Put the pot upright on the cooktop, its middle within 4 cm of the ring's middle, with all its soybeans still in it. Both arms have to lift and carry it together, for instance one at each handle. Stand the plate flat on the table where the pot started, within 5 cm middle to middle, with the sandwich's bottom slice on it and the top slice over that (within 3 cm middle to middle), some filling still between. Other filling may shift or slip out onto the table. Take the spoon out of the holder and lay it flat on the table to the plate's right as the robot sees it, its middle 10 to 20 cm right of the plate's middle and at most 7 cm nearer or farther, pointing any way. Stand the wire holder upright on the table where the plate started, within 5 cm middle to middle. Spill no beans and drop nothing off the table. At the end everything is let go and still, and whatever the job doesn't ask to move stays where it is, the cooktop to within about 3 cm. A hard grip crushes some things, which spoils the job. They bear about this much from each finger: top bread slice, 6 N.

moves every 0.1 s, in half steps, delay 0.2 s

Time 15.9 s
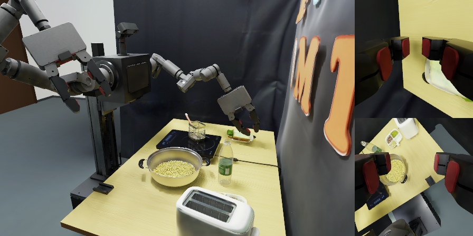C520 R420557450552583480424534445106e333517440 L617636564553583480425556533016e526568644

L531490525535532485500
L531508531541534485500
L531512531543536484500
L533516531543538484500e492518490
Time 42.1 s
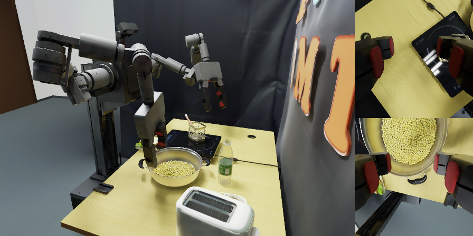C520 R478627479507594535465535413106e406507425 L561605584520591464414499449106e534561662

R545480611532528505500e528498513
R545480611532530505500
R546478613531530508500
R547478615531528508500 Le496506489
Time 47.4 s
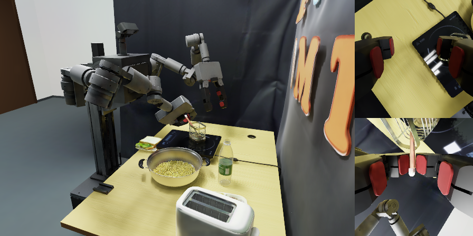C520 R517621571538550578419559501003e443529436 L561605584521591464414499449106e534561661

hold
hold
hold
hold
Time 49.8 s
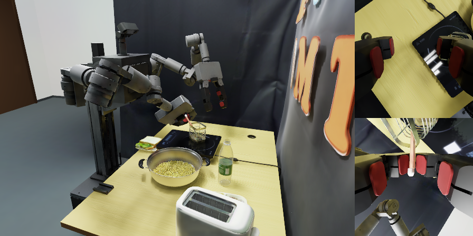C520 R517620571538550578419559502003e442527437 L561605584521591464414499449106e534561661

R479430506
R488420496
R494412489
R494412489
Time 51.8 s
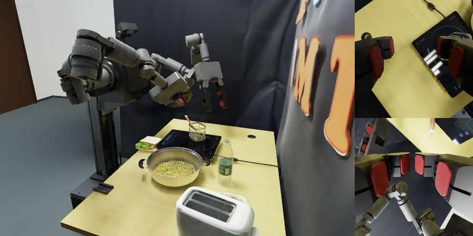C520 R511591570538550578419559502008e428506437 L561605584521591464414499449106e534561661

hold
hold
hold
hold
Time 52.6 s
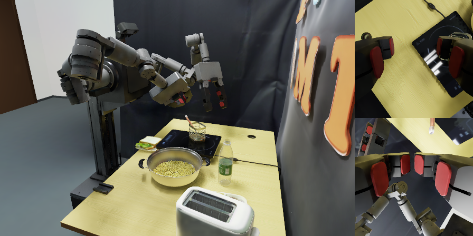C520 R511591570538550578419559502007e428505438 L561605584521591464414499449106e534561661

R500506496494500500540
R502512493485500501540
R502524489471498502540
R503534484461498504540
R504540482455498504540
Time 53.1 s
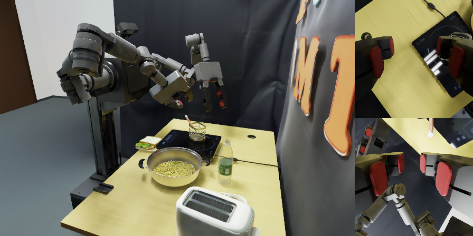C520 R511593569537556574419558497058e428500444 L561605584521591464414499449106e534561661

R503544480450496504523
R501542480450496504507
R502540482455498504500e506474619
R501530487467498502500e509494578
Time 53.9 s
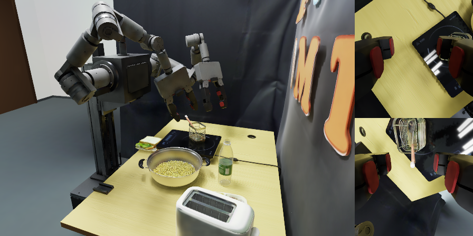C520 R513607563532588534416543466106e428481486 L561605584521591464414499449106e534561661

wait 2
R505516507500500500460
R511532513500500500460
R514544516500500500460
R517546517500498500460
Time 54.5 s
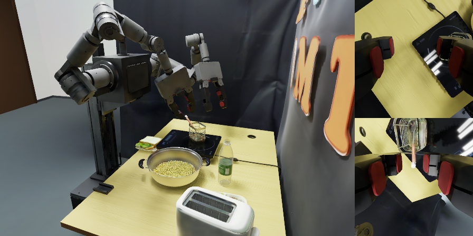C520 R514609564532588534416543466062e429482488 L561605584521591464414499449106e534561661

R516542513500498500481
R513536512500500500489
R508524510
R505516507
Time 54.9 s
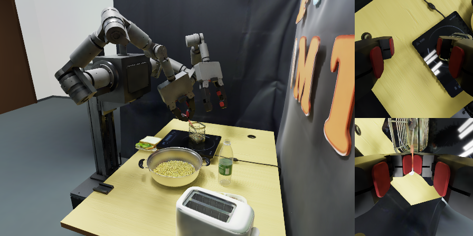C520 R517618567532588534417543466004e434485492 L561605584521591464414499449106e534561661

R503510503
R500504500
hold
hold
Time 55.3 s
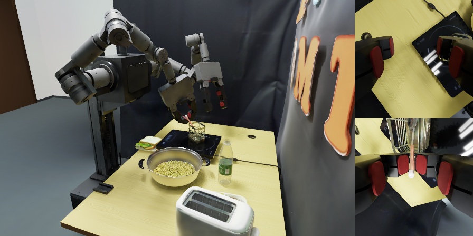C520 R518621568532588534417543466003e436487494 L561605584521591464414499449106e534561661

hold
hold
hold
R493490505
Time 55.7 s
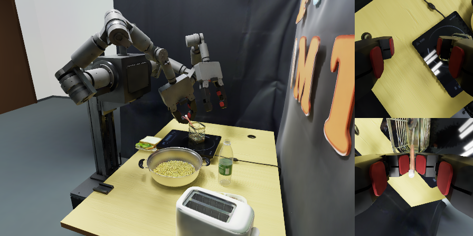C520 R518621568532588534417543466004e436487494 L561605584521591464414499449106e534561661

R486478509
R481458513
R477446517
R483426511
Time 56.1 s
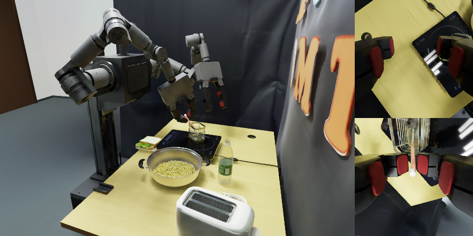C520 R516618569532589534417543466008e434485494 L561605584521591464414499449106e534561661

R492410503
R500402500500500500505
R498404501500500500505
R498432501500500500505
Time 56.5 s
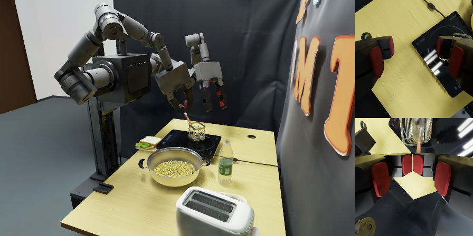C520 R513602571532589534416543466003e428481492 L561605584521591464414499449106e534561661

R498458501
R500480500
R498494501
hold
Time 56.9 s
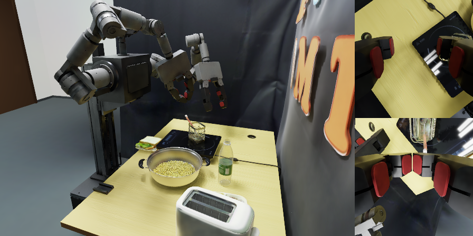C520 R513589571532589534416543466003e425479491 L561605584521591464414499449106e534561661

hold
hold
hold
hold
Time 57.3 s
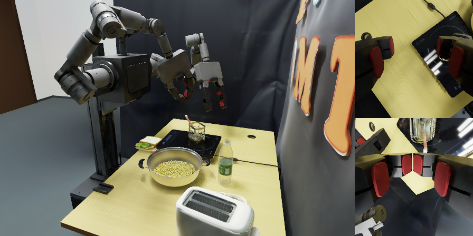C520 R513589571532589534416543466003e425479491 L561605584521591464414499449106e534561661

R501510497500500500540
R502520493500500500540
R501546485500500500540
R501566478500500500540
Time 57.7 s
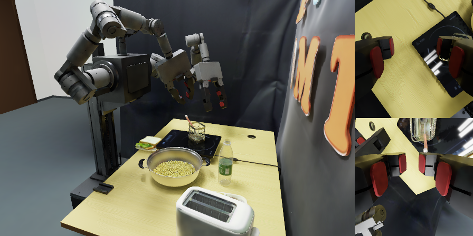C520 R513590571532588534417543466041e425479491 L561605584521591464414499449106e534561661

R500574477500500500540
R502572476500500500522
R502552482500500500506
R503530490
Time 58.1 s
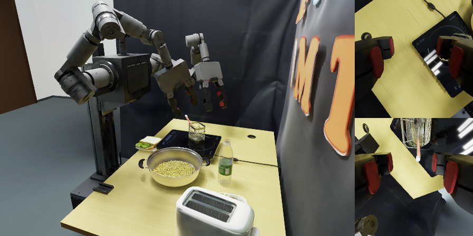C520 R513603567532588534417543466103e427481489 L561605584521591464414499449106e534561661

R502514495
R499504498
hold
hold
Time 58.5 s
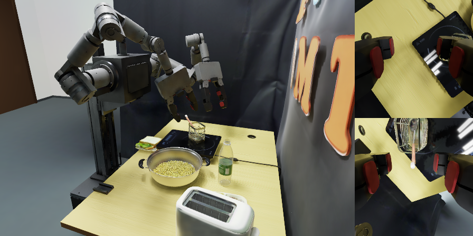C520 R513609565532588534417543466106e429482488 L561605584521591464414499449106e534561661

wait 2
R503512503500500500494
R507524508500500500494
R511538513500500500488
R514544516500500500488
R512538515500500500488
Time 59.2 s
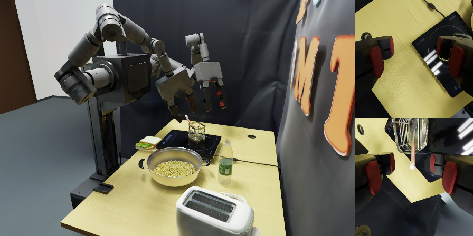C520 R514612566532588534417544466084e431483490 L561605584521591464414499449106e534561661

R511534513500500500488
R510524509500500500488
R507516506500500500488
R503508503500500500488
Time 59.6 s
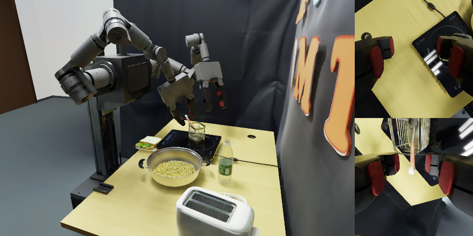C520 R517620569532588534417544466046e435486494 L561605584521591464414499449106e534561661

R500504500500500500488
R500502500500500500494
R500502500500500500488
R501502502500500500496
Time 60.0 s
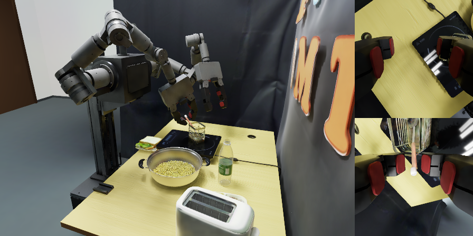C520 R518621569532588534417544466021e436487495 L561605584521591464414499449106e534561661

R501502502
Re507504491
R500502500500500500504e507504491
hold
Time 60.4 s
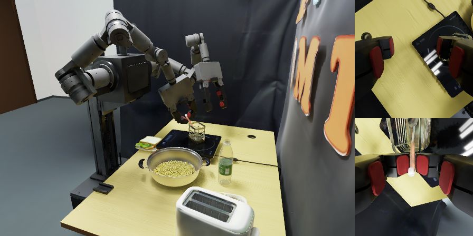C520 R518622569532588534417544466003e437487495 L561605584521591464414499449106e534561661

hold
hold
hold
hold
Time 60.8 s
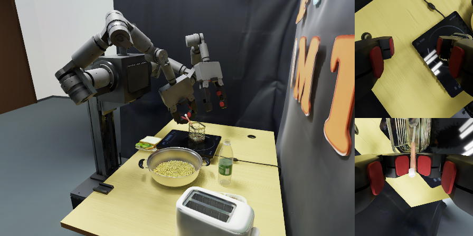C520 R518622569532588534417544466002e437488494 L561605584521591464414499449106e534561661

hold
R494490502
R489480506
R485466512
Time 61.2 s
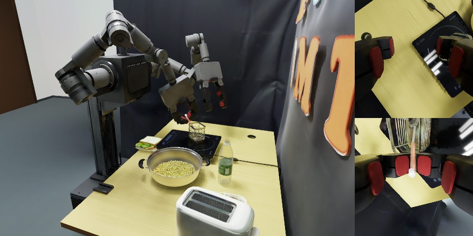C520 R518622569532588534417543466002e437487494 L561605584521591464414499449106e534561661

R480458514
R483444511
R491434505
R496424501
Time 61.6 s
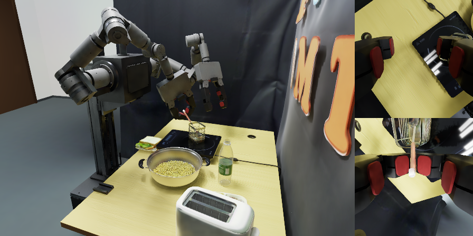C520 R514615572532588534417543466002e433484494 L561605584521591464414499449106e534561661

R499418498
R499420496
R500420500
R500444500
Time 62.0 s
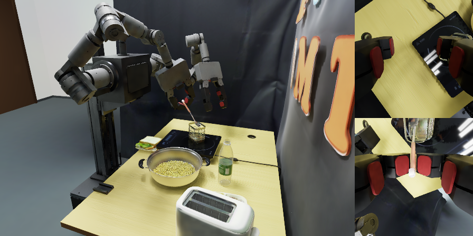C520 R513598572532588534417543466002e428481491 L561605584521591464414499449106e534561661

R500462500e482490515
R499484498e485492516
hold
hold
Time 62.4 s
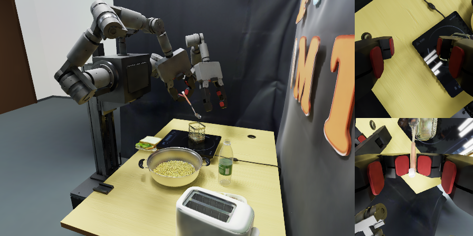C520 R513587572532588534417544466002e425479491 L561605584521591464414499449106e534561661

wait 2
R499500492498498501500
R496500482497496499500
R487504464496492500500
R484504446494488500500
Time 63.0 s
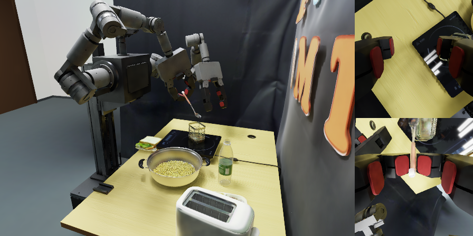C520 R513587571532589534417543465002e424479491 L561605584521591464414499449106e534561661

R479502425489482500500
R472504408487478499500e476494451
R471506398487476499500e471494449
R467504393487476499500
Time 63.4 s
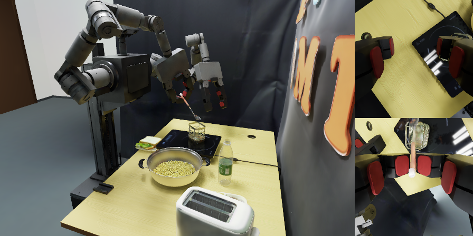C520 R509588558529590532422541453002e423479483 L561605584521591464414499449106e534561661

R466504391487476499500
R467506388485474499500
R467506388485474499500
R466506391487476499500e463500458
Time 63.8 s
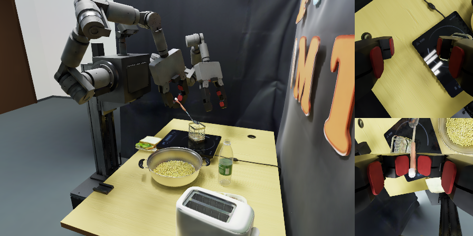C520 R502589536524593527433536435002e417478471 L561605584521591464414499449106e534561661

R467504393487476499500e462500465 L490500491
R466504391487476499500 L480502482
R469506392485474499500 L456506463500502500500
R467506388485474499500 L436508447500504500500
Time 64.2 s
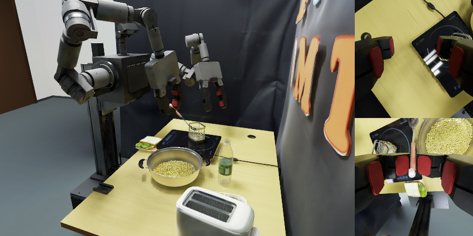C520 R495590513521595522447529420002e410479460 L560605583521591464414499449106e533562659

R468506390487474499500 L417510431500506500500
R467506393487476499500e462510465 L407510421
R466512391485476499500e460512468 L411510426500504500500
R466518391485476499500 L423510437500506500500
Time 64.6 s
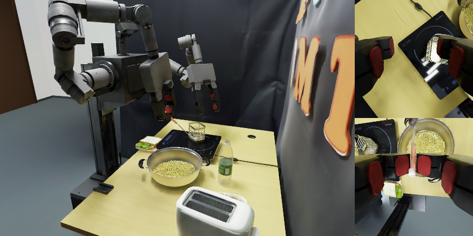C520 R489591490518597515465521409002e404483450 L546607571520591464413499451106e530562650

R469534394487476499500 L447506456e492484477
R470544400489476500500 L471502474e500480496
R472560406490478502500 L488502490
R474570412490480502500
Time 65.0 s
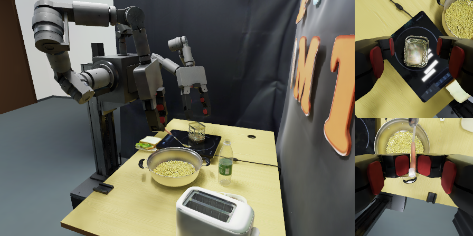C520 R482596468517598508483511402002e397487442 L531610559518591463411498454106e526562640

R475576422490482502500e487556441
R477580427492482501500e490562440
R482570440494486502500
R485558454494490502500
